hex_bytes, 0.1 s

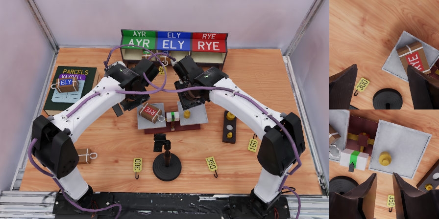R 84 800 488, -15 89 43, 94 -2 35, 25. L -128 783 475, -29 85 44, 83 -1 56, 73. Camera 965, 0 86 50, 100 0 0

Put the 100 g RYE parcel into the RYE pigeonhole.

800800800800800800B65800800800800800800316
